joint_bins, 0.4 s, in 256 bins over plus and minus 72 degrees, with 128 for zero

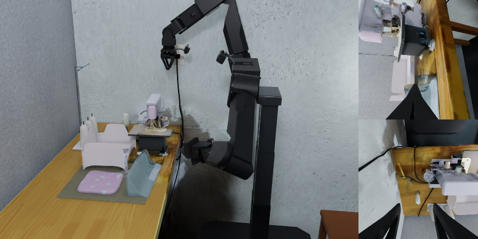R joints 18 172 2 -108 7 0 -53, 370 -240 363, 2 2 -100, 0 100 2, 48. L joints 7 -67 -68 130 -45 13 -24, 250 151 91, 73 -64 -25, -29 4 -95, 0. Camera 40 1715 805, 13 -93 -34, -99 -14 0

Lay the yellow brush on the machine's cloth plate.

157 130 139 138 128 116 147 123 128 128 128 128 128 128 128 0
